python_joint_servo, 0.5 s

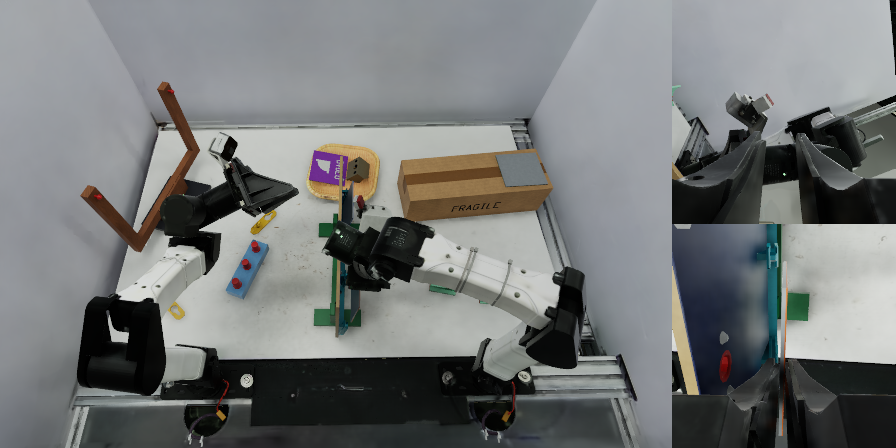R joints 64 88 86 -72 18 66, 157 -29 191, 41 12 -91, -5 -99 -15, 3. L joints -8 77 40 68 58 -102, 277 103 350, 33 -90 27, -34 15 93, 23. Camera -161 5 959, 51 1 -86, -1 -100 -2
right.servo_j([1.113, 1.541, 1.506, -1.248, 0.313, 1.160])
right.gripper.move(0.003)
left.servo_j([-0.140, 1.349, 0.699, 1.192, 1.004, -1.786])
left.gripper.move(0.023)

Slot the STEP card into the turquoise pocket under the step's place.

right.servo_j([1.122, 1.561, 1.533, -1.247, 0.312, 1.175])
right.gripper.move(0.000)
left.gripper.move(0.024)
